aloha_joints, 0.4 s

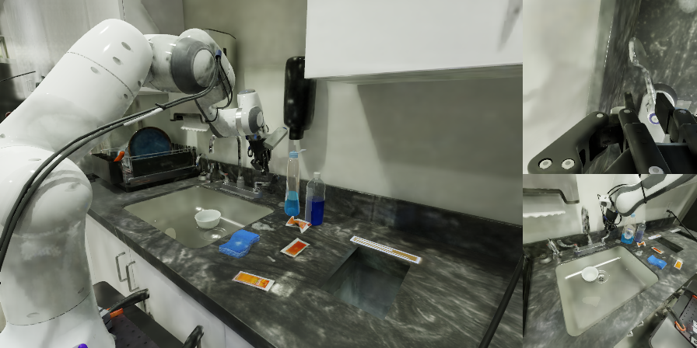R joints -1 40 13 -84 -18 143 -74, 797 132 120, 35 0 -94, -94 -7 -35, 27. Camera -88 -480 404, 78 56 -27, 58 -81 0
[-0.011, 0.699, 0.235, -1.459, -0.307, 2.490, -1.295, 0.30]

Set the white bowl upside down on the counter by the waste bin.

[-0.180, 0.521, 0.407, -1.819, -0.116, 2.659, -1.427, 0.39]
